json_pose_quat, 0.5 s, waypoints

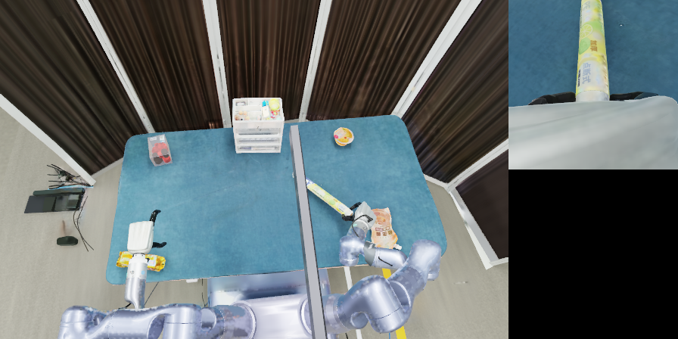R 356 -336 79, 46 45 -76, 58 -80 -13, 36, tips -3 92 116, -15 123 138, -22 84 85, -38 77 76, -54 79 68. L 325 376 197, 47 -42 -78, 87 7 48, 103, tips -5 65 140, 3 155 141, 19 82 84, 32 76 70, 49 80 63. Camera -8 56 1256, 45 -3 -89, -9 -100 -1
{"right": {"position": [0.356, -0.336, 0.079], "rotation": [0.161, -0.900, -0.268, -0.303], "gripper": 0.036, "thumb": [-0.003, 0.092, 0.116], "index": [-0.015, 0.123, 0.138], "middle": [-0.022, 0.084, 0.085], "ring": [-0.038, 0.077, 0.076], "little": [-0.054, 0.079, 0.068]}, "left": {"position": [0.325, 0.376, 0.197], "rotation": [0.333, 0.680, 0.653, 0.024], "gripper": 0.103, "thumb": [-0.005, 0.065, 0.140], "index": [0.003, 0.155, 0.141], "middle": [0.019, 0.082, 0.084], "ring": [0.032, 0.076, 0.070], "little": [0.049, 0.080, 0.063]}}

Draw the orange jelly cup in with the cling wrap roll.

{"right": {"position": [0.370, -0.411, 0.088], "rotation": [0.127, -0.931, -0.156, -0.304], "gripper": 0.000}}
